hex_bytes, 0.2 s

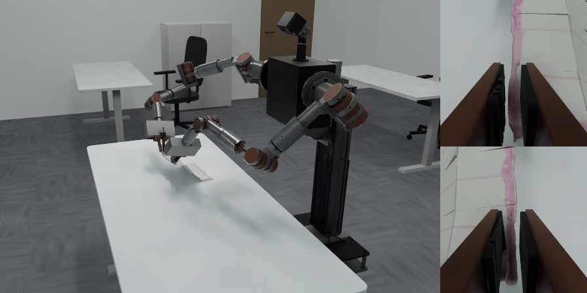R -288 738 1989, 16 74 -65, -92 -14 -38, 9. L -213 734 1838, -44 76 48, 86 19 47, 10. Camera 863, 0 34 94, 100 0 0

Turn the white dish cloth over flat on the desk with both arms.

7AF85586A7F58057D7FFF7B57B08718317F684EFFF
